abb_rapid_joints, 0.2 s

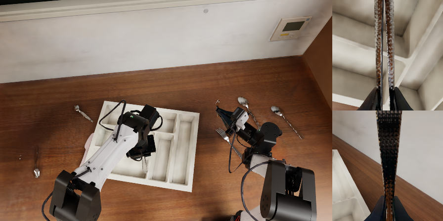R joints -20 97 31 64 -61 -16, 396 -236 193, 76 65 -2, 63 -74 25, 8. L joints -33 110 88 -72 1 -38, 291 63 104, -8 2 -100, 10 -99 -2, 15. Camera 59 -16 917, 45 -3 -89, -10 -99 -2
T_ROB_R: MoveAbsJ [-19.9,97.1,31.4,64.4,-60.5,-16.3], vmax, fine, tool0;
T_ROB_R: g_MoveTo 7.8;
T_ROB_L: MoveAbsJ [-32.6,109.7,88.4,-72.1,1.1,-37.8], vmax, fine, tool0;
T_ROB_L: g_MoveTo 14.7;

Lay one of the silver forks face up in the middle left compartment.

T_ROB_R: g_MoveTo 0.0;
T_ROB_L: MoveAbsJ [-38.5,112.3,95.6,-73.0,-0.7,-37.2], vmax, fine, tool0;
T_ROB_L: g_MoveTo 0.0;
